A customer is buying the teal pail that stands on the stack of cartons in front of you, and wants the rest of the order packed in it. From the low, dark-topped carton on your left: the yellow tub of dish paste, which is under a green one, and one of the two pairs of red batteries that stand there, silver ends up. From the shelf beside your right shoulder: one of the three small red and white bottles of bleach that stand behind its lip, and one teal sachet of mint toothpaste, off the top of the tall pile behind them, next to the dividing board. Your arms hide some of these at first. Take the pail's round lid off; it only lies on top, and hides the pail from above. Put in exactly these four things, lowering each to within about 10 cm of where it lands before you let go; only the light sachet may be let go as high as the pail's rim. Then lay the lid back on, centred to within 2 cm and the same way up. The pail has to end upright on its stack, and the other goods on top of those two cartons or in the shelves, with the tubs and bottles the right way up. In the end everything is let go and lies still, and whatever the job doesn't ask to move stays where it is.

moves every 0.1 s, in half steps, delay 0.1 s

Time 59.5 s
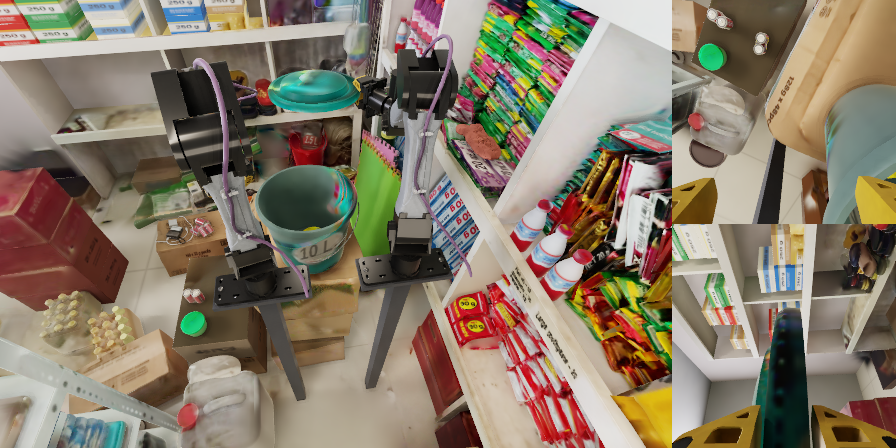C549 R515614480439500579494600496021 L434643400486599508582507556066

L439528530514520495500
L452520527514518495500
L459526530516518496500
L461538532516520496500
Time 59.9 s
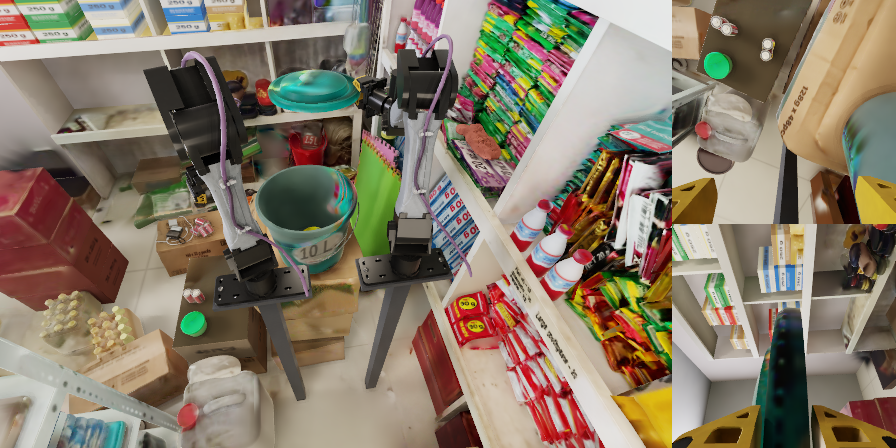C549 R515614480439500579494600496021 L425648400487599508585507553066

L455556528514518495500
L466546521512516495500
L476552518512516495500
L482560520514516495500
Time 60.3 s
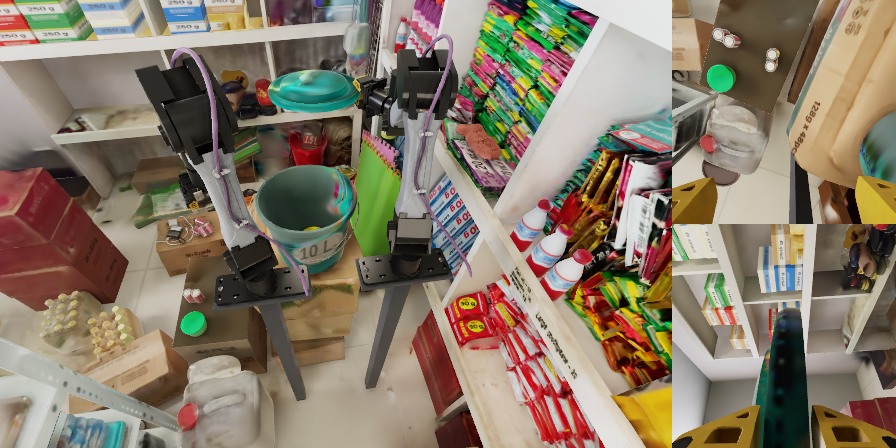C549 R515614480439500579494600496021 L417656402487599510587506550066

L478578518512514495500
L485560515512512495500
L486558519514512497500
L486560523516512496500
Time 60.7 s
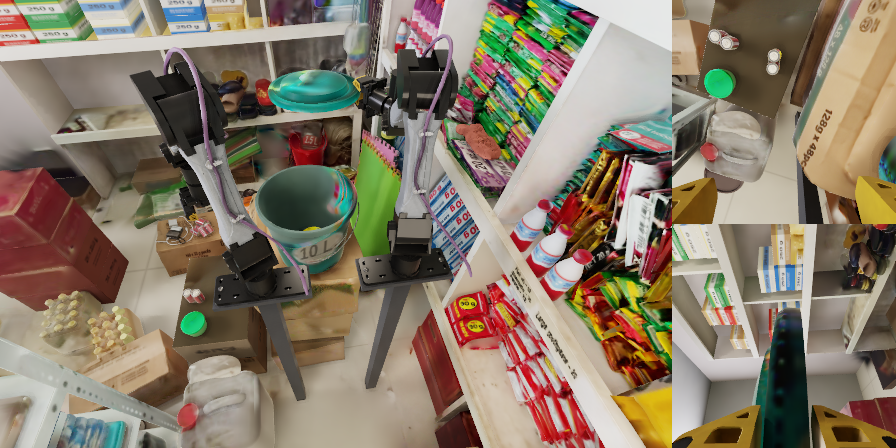C549 R515614480439500579494600496021 L413668402488599510588506546066

L484578522514512497500
L491562515512512495500
L492560517514512497500
L486560521516512496500
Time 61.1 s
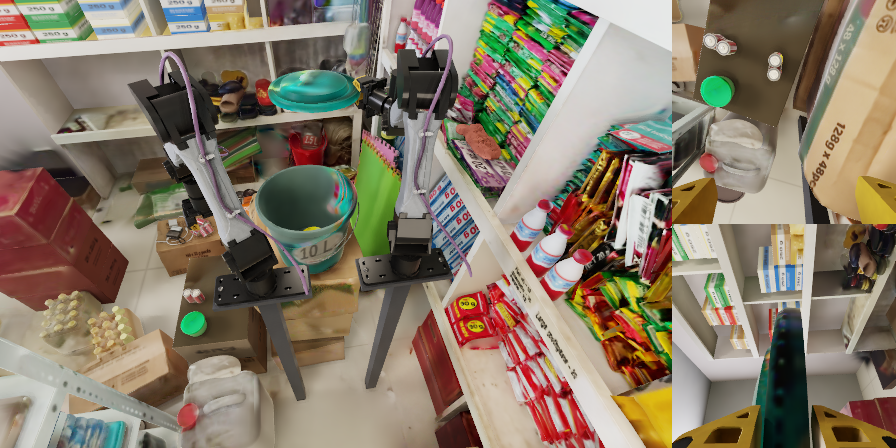C549 R515614480439500579494600496021 L411679402489599510589506544066

L486578519514512497500
L492560517512510495500
L488556523514510497500
L481556530516510498500
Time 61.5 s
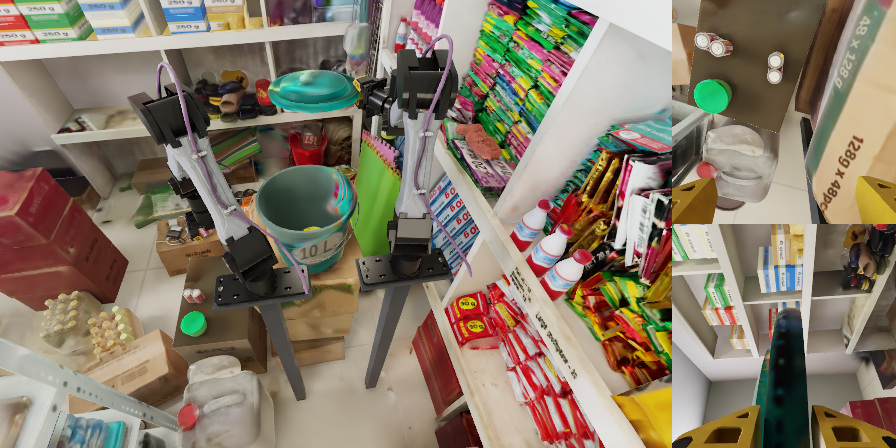C549 R515614480439500579494600496021 L410691401490599509590505542066

L475572531516510498500
L481554528516510498500
L479552530518510498500
L475554535518512498500
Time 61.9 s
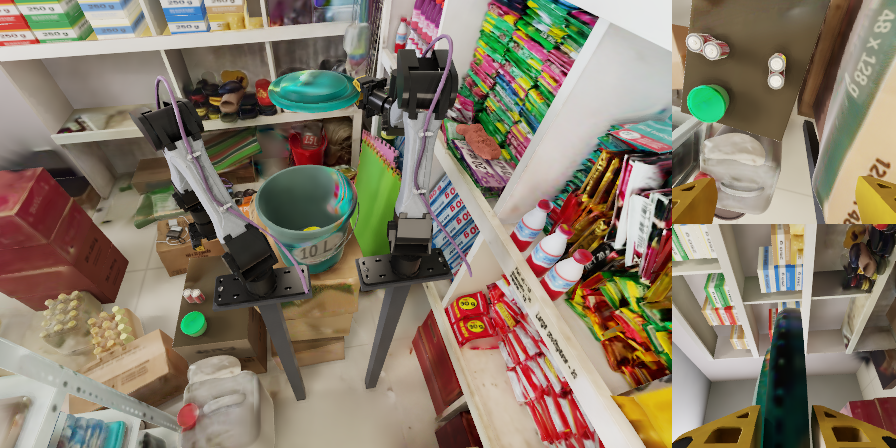C549 R515614480439500579494600496021 L408702401490599509591505541066

L471572533516512498500
L482554526514510497500
L486554523514510497500
L484558526516510496500
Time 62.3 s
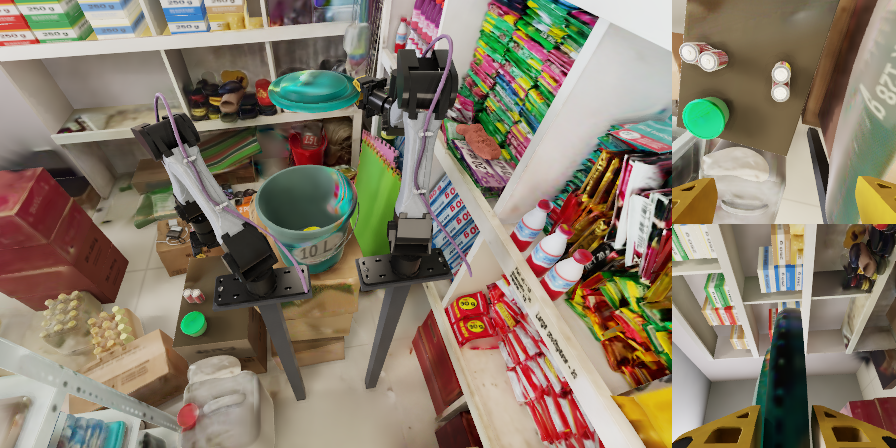C549 R515614480439500579494600496021 L405713402490599511592505539066

L479576528516510496500
L488558519514510495500
L492556519512510495500
L490560521512510495500
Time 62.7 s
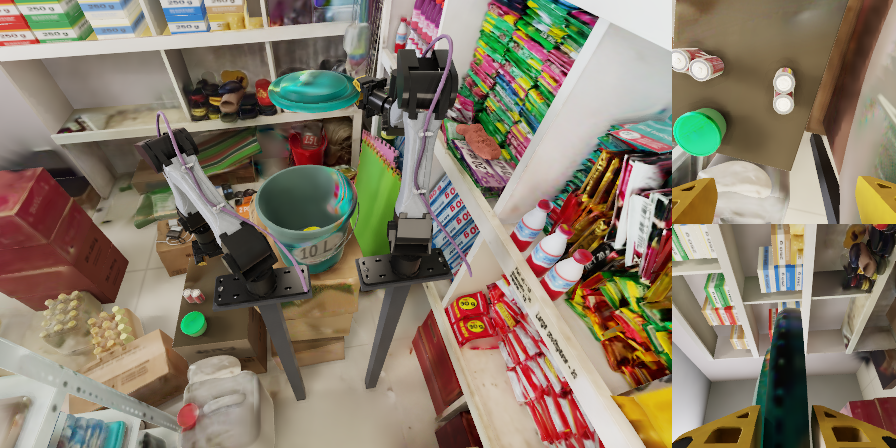C549 R515614480439500579494600496021 L402725402490599511593505537066

L486576523512510495500
L495560515512508495500
L499560510509508493500
L499564512509508493500
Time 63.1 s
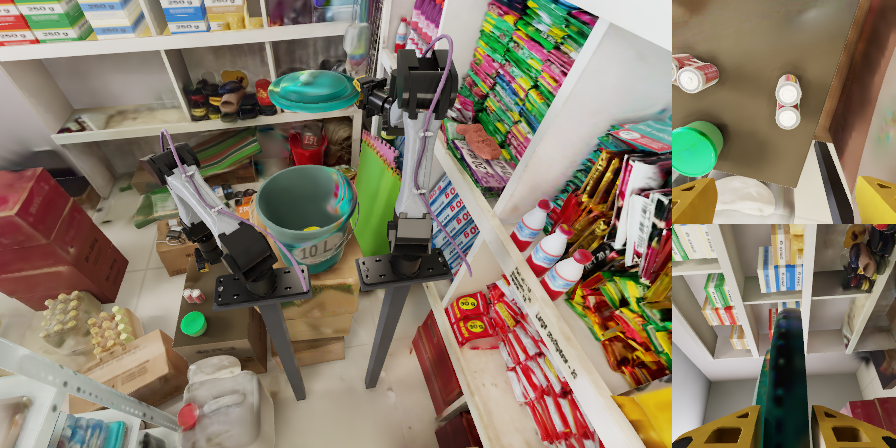C549 R515614480439500579494600496021 L400736403490599512593505536066

L494578517511508493500
L501558510509508491500
L507556505507508489500
L507552507507508491500
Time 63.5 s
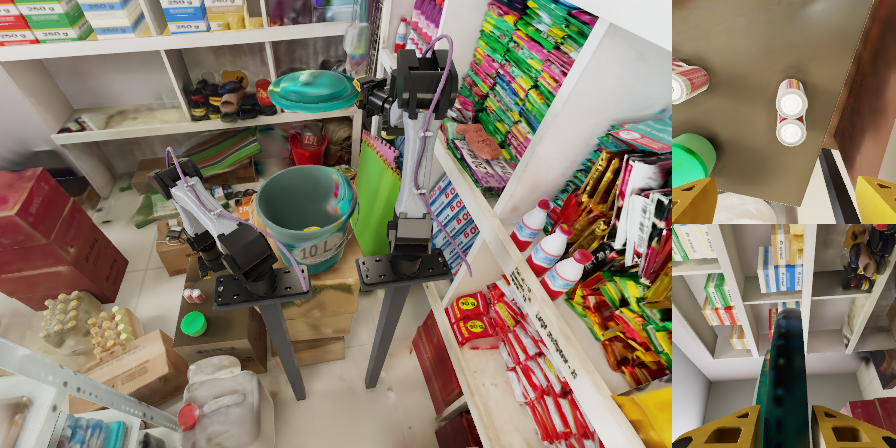C549 R515614480439500579494600496021 L399747403491599512594505535066

L505556510507506491500
L512552503507506487500
L514542501505506487500
L514532501505506487500
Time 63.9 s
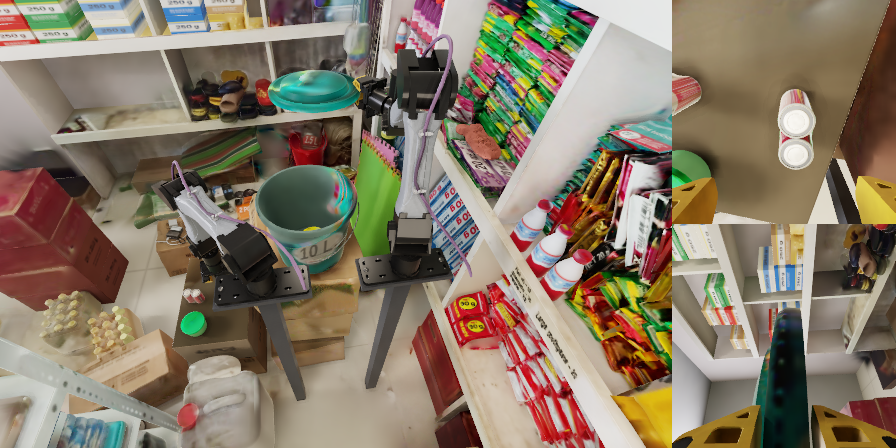C549 R515614480439500579494600496021 L398756404490599513594505534066

L516526500505506487500
L518524498505506487500
L522524496503506486500
L522522494503504486500
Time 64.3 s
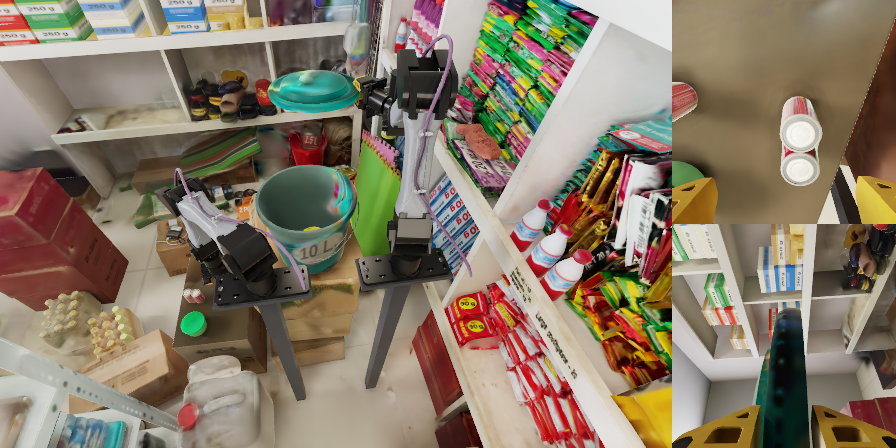C549 R515614480439500579494600496021 L397760404489599513594505534066

L522520496503504486500
L520518496503504486500
L520514496505504485500
L520510496505504485500
